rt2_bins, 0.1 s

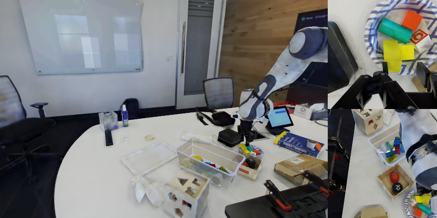R 600 -164 90, -1 -12 -99, -99 12 0, 50. Camera -151 621 662, 89 -29 -35, -30 -95 1

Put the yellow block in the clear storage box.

0 128 127 123 128 128 128 114
